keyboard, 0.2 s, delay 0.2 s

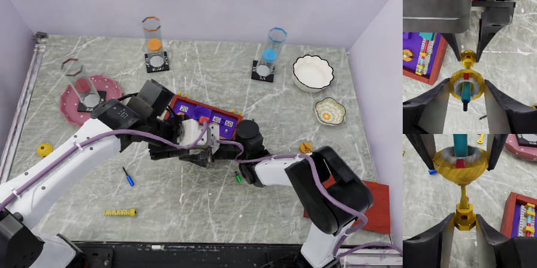R -13 771 276, -99 12 3, 2 -8 100, 26. L -36 699 269, 56 83 9, 0 10 -99, 43. Camera 851, 4 92 40, 100 -5 0

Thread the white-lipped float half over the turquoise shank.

R> x15 L> a1 r2 w1 z20
